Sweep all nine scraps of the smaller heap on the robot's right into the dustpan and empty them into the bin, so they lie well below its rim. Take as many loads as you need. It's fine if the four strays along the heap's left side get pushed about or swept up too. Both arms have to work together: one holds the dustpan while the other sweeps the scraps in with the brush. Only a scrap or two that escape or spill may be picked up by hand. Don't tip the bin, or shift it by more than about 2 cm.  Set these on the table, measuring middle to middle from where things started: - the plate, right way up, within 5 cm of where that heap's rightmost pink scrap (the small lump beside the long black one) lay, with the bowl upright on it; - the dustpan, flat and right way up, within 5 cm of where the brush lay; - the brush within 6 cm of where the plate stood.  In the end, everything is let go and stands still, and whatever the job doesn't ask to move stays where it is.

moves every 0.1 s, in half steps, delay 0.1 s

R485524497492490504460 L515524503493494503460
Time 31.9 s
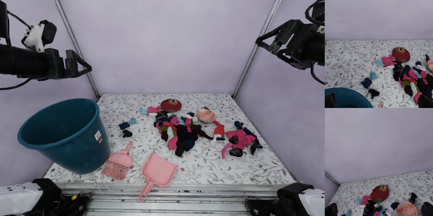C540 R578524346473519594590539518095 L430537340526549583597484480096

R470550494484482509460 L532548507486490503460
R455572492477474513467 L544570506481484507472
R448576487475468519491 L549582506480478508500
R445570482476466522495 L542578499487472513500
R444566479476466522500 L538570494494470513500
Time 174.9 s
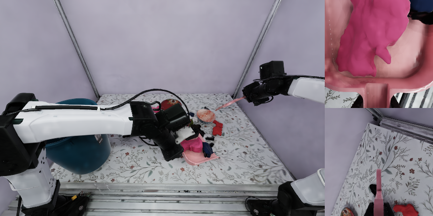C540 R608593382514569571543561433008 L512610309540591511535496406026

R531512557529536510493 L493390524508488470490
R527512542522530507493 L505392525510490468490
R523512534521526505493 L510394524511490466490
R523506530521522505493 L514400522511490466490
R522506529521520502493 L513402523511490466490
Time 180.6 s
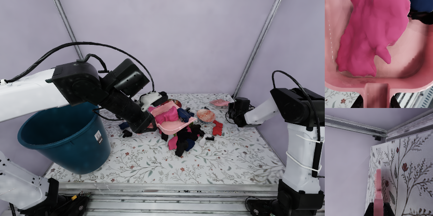C540 R614631405534533588511592461008 L488580317548585523555492417026

R497536491516504501493 L400448502501476498490
R497522486509502501523 L397450503504474498490
R498514484503502499523 L395456502503474499490
R500516478484502492520 L393464501503474499490
R502520472468502486500 L392472500502472501490
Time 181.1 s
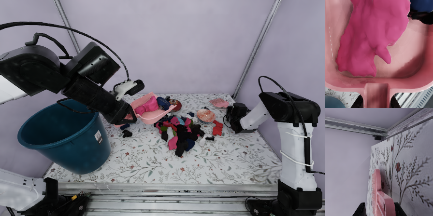C540 R614635407534526590510594469028 L472571319545584530566491426026

R503526466453502480500 L393480498503472502490
R505518467446502476500 L392486495503472502490
R512510453446502476500 L394494494505470503490
R519502440452500478500 L394496494505468503490
R525496416466500482500 L395498492506466502490
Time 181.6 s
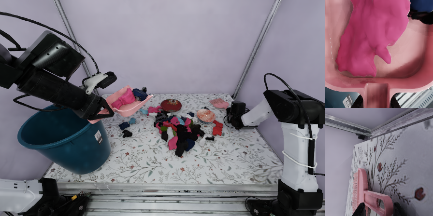C540 R614640403536544582516584448029 L453566319540582540578492438026

R535492398476502486500 L395500492507464500490
R532470406485502490500 L393504491507462497490
R527442431491502492500 L395508487508460496490
R512410467497500493500 L397508484509456494490
R498400484496496495500 L401510482511454495490
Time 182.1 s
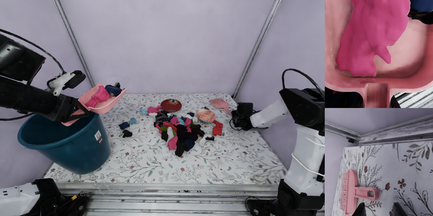C540 R618635391538551577520577439029 L434564318532579552590492457026

R481424504491488496500 L413510483507450490490
R468442527487480498500 L422510484504448486490
R450468546486470500500 L442510485496448481490
R435488550484464502500 L457512485491448474490
R424508552483460500500 L476512486486452471490
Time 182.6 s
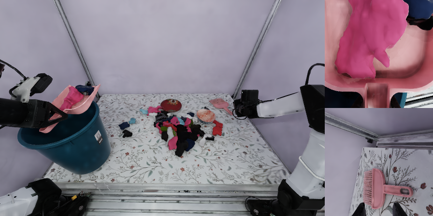C540 R615619397533550580524578442029 L419564313522574563598485484026

R418532554480458501500 L483514489481452468490
R416542550480456501500 L491514489480454465490
R414538549482454502500 L495512489480454462490
R411528546484454502500 L504510491479456459490
R408522547487452501500 L510508492480456458490
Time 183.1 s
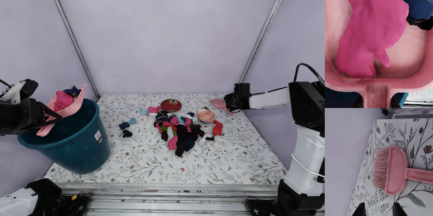C540 R603621410513555583534576444029 L416566311519577561593467513026

R403522543489452502500 L512506496480456455490
R404526539488450504500 L514502500482456454490
R400528534488450504500 L515498503482458454490
R399528531488448504500 L517496507482458454490
R394528525491448503500 L521490512482458454490
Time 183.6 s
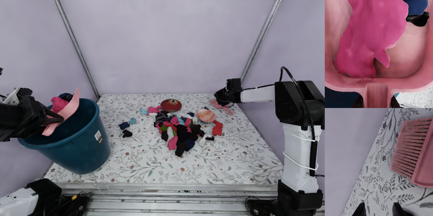C540 R588622422490557581545576452029 L418567311523578558576449540026

R392526521491446503500 L523484516484458456490
R389528515491444506500 L524474518488458453490
R388526509491444506500 L522468522491458453490
R387526504493442507500 L520462523493458449490
R384526497494440508500 L519458525496460449490
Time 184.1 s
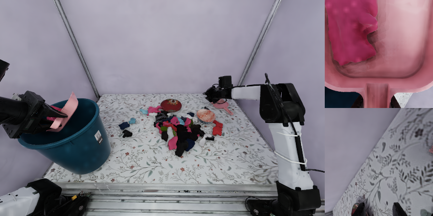C540 R571624430465557574553577465029 L420565313527579555550439562026

R382524489495438511500 L521454526499460448490
R382524481495438511500 L523452527499462448490
R413522475494452508500 L520460521502474461490
R419518470496456509500 L517460521503476463490
R427518465496458509500 L515464520503478466490
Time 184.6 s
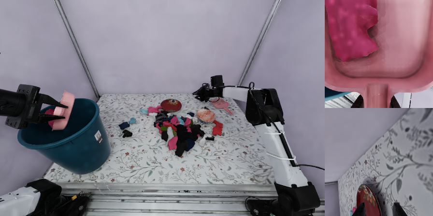C540 R554626432441554560556581482029 L422560316533573559518434573026

R428512471499458509500 L514462519503478466490
R440512474498466506500 L512466518506482473490
R446514469497470508500 L510472514505490482490
R452514468496472507500 L509478511506494487490
R455512470498474506500 L506480509506498492490
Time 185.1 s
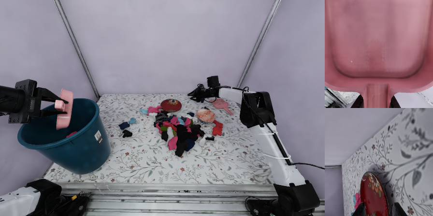C540 R545626430430551550554584491029 L423557318536570562500433574026

R457510474498476506500 L507484507506500494490
R461512472498476506500 L504484508508500496490
R462510474498478506500 L506486506508502496490
R465510474499478504500 L504490505505502496490
R465512474499478504500 L503492502
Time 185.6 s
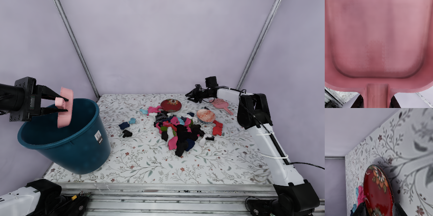C540 R541627429424548544552585497029 L424556319537568564498432573026

R469510474498482503500
R474510478498486503500
R480510479496488502500
R483510482497490501500
R485510483497490501500
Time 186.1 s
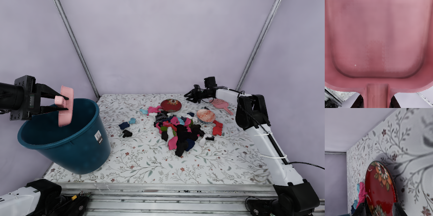C540 R538627428421547540551586499029 L425555319539566564497431573026

R485512483497490501500
R486510486497492501500
R491508489
R494502494
hold
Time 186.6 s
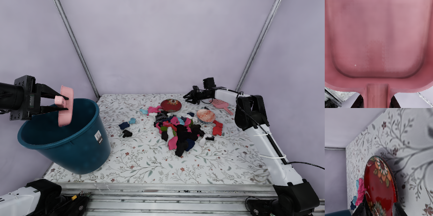C540 R536628425420547537551586500029 L425555319539566564497431573026

hold
R503498502
R503498502
R503498502
R503498502
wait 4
R494526498 L498504499506510513490
R486552496 L497504498512518525490
R483566493 L494506498518528534490
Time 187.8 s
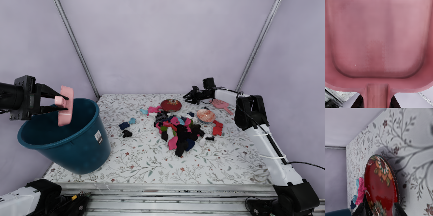C540 R536629425419547536551586501029 L425555319539566564500430572026

R480568494 L494506498521532541490
R477556499 L493508500521534543490
R480554501 L492512502522534546490
R476546500 L493514500522536546490
R471538500 L493516503523536549490
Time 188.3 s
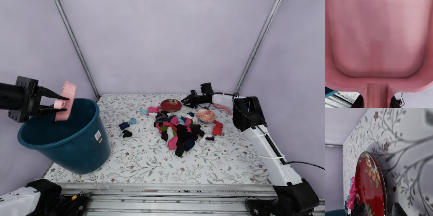C540 R533637424419546535550586502029 L424555319537567565528426561026

R467530499 L493518503521536548490
R461522498 L495520504520536549490
R460516502 L494520506520536549490
R461508505 L496520507520538549490
R473508508500506500500 L496520509520538549490
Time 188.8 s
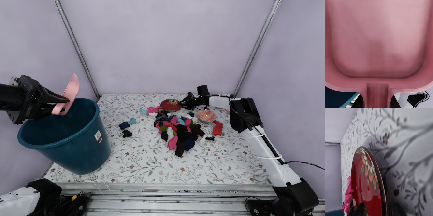C540 R528640423418547534550586502029 L424556319535567565558430542026

R484508509500506500500 L496520509520538549490
R493508510500506500500 L501518510520538549490
R498508511501506498500 L502518511518538548490
R501508510501506498471 L503516514518538548490
R503508509501506498471 L502518516516538547490
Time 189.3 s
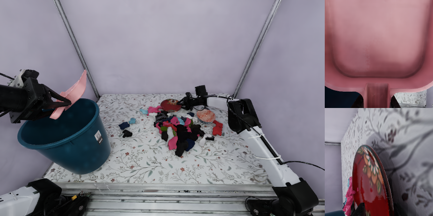C540 R525640423419547534550586501023 L424557319533569565581444518026

R504504508503504499484 L506518516516540547490
R507494507504502501494 L509518516516540547490
R507494507504502501494 L517520518514542548490
R507494507504502501494 L520520521512542547490
R506494506 L523520523509542544490
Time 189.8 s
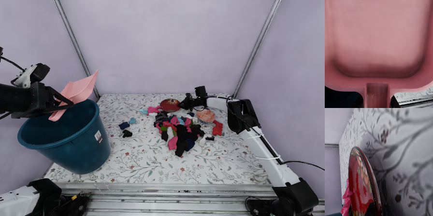C540 R525642423419548535551586499007 L426558319531570564594466492026

R506494506 L528516523509542544490
R519492508 L538514523505544542490
R533488508 L544510520504544541490
R540474505 L557518519497542537490
R550460505 L564528516491538535490
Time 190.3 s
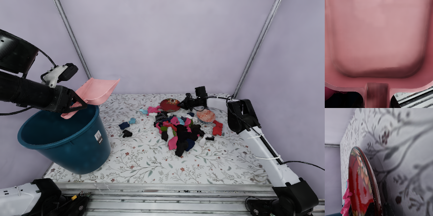C540 R525642423419547535550587500007 L434561324530577555593489465026

R553432504 L568540510485530529490
R551404503 L568544507483522525490
R542376499 L562556501479508520490
R528348495506500499494 L555560496479498517490
R511350495511498502494 L533544493485492512490
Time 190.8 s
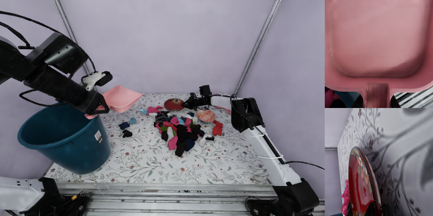C540 R534641424421550535552585494007 L449569326527587541585498447026

R502356501517496504494 L512524493491490506490
R510348492518500505494 L510532492492482504490
R522348478517506504494 L522550488488476507490
R520360477514506504494 L521550490490478508490
R528354473518514505494 L525572488487474508490
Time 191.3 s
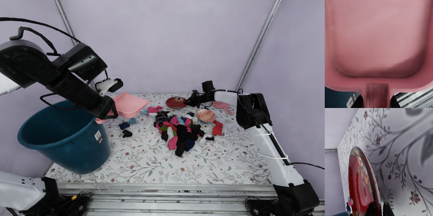C540 R537634420424554535554583489007 L455575325524591535586497450026

R539354474524522507494 L524580490490466508490
R556376453519530503494 L524590485494460506490
R560378454521534505494 L528596483494456506490
R559374462525538505494 L520598485498452503490
R559378465527540503494 L514596486501448503490
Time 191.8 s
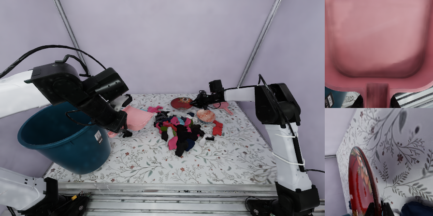C540 R546627408432558545556581480007 L461589321516594531592497462026

R559384462525540502494 L506596484505446503490
R562388462525540502494 L500596483507444504490
R563394460524540504494 L488598482507440504490
R566400460522542503494 L478596483508438506490
R567404458522544503494 L465596488508442503490
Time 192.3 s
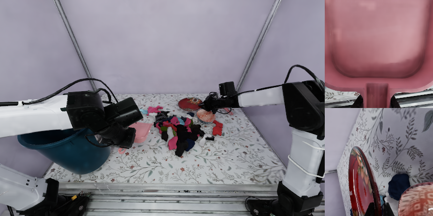C540 R557620395446560559553579469007 L463606316506595532599499486026

R567410458521544502494 L456594494509450504490
R568414456521544502494 L449590504508464503490
R569420455521546502494 L448584509508474503490
R570428453519546501494 L455572513508484503490
R571434451519548501494 L459562514509488501490
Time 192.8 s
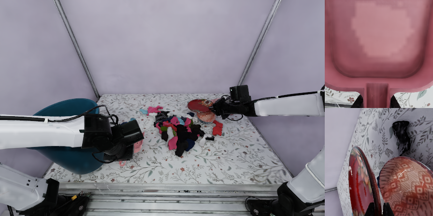C540 R569615382465561571548577457007 L457623314498595531600501506026

R571440451517548500494 L471552512509490501490
R571446449516550501494 L474548509508492503490
R572456447514550500494 L478532507508494503490
R571466441512550501494 L478522504506494506490
R570476439508552498494 L474518502504494508490
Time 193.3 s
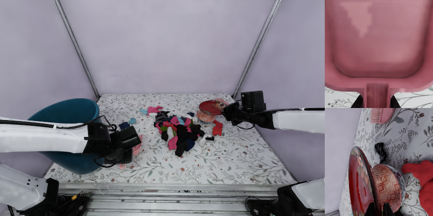C540 R581612370487560579537577448007 L455631315500594533600497509026

R570484436507552497494 L471514500503494509490
R570490436506554499494 L469516499502494511490
R571496434506554499494 L468516498501494513490
R573502434506556499494 L471514497502496511490
R573506434507556497494 L477508499503496509490
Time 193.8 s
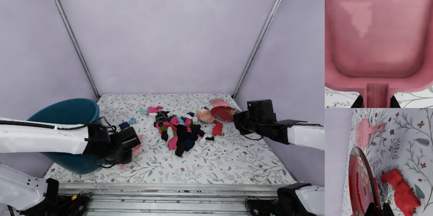C540 R592614357509561579523575439007 L455632315500594534600497509026

R573510434507556497494 L484504499503496507490
R576512433505558496494 L491500499
R558502452507544497494
R556500456506542494494
R551500460506540494494
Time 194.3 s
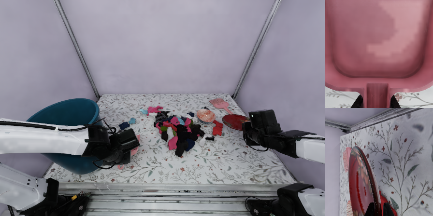C540 R602619345530563572507574433007 L452633316496593535599500511026

R551502457506540494494
R542498466506532494494
R538496468507528493494
R536492471507526493494
R535492473506526492494
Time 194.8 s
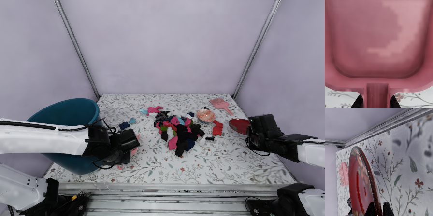C540 R607622340540563567496574432007 L452633316495593535599501511026

R534492475506524492494
R533492476504522491494
R531492475504520491494
R531492475504520491494
R531492475504520491494
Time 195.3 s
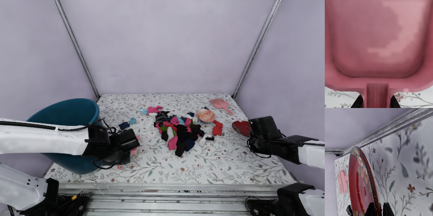C540 R610624337545563563491573433007 L452633316495593535599501511026

R531490480505518489494
R527488485505516489494
R523486487505514489494
R522484488505512489494
R521484490505512489494
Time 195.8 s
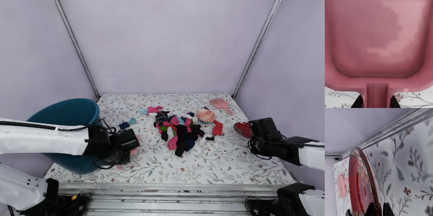C540 R611624335547563562489573433007 L452633316495593535599501511026

R521484490505510489494
R518486491504510491494
R514490493503508492494
R511494495502506494494
R504498498
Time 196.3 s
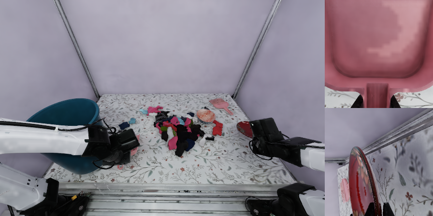C540 R613623334552560561488575435007 L452633316495593535599501511026

hold
hold
hold
hold
R504530493 L505508496
R507558486 L510514492
